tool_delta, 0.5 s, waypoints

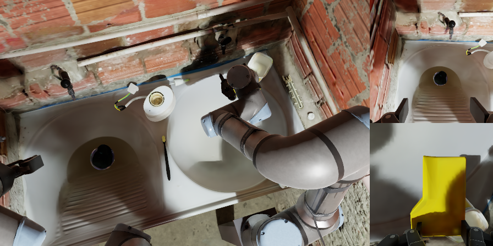R 280 1115 550, 36 86 37, -43 -19 88, 54. L -412 748 142, -11 89 44, 96 -2 29, 88. Camera 1201, 0 95 32, 100 0 0

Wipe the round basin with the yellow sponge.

R538438490515493535460
